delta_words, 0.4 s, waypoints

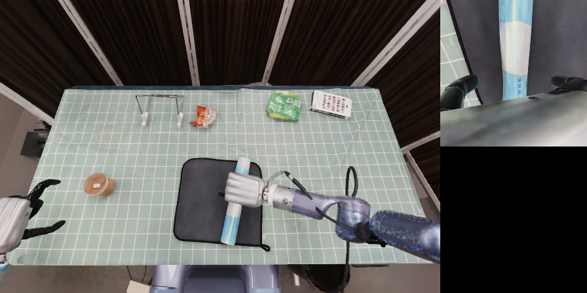R 58 655 106, 0 100 1, -98 0 22, 86, tips 2 81 130, -4 153 138, -12 84 79, -28 86 69, -45 90 61. L -406 533 64, 42 80 44, -3 -47 88, 93, tips -3 75 136, 8 154 142, 15 85 83, 32 86 77, 51 89 73. Camera 751, 0 93 38, 100 0 0

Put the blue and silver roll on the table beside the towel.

R down 59 near 2 tipaway 0 close 3
